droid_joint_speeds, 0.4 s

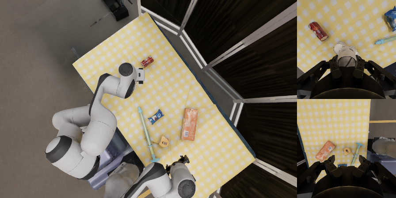R joints 1 -41 0 -153 -1 112 44, 334 -246 309, 1 -1 -100, -100 -3 -1, 85. L joints 69 -36 -66 -157 -45 130 27, 369 304 151, 0 1 -100, -52 -86 0, 60. Camera 368 93 1297, 2 4 -100, 85 -52 0

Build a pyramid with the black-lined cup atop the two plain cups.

[0.00, 0.00, 0.00, 0.00, 0.00, 0.00, 0.00, 0.00, 0.00, 0.00, 0.01, -0.01, 0.00, 0.00, 0.01, 0.29]
